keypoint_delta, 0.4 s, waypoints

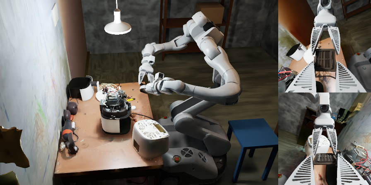R 45 1029 1598, -7 33 -94, -91 -41 -8, 76. L 46 1038 1546, -35 59 73, 90 42 9, 68. Camera 1269, 0 56 83, 100 0 0

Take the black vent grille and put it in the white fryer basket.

R501501500488495500515508502 L500499500515507501484492498
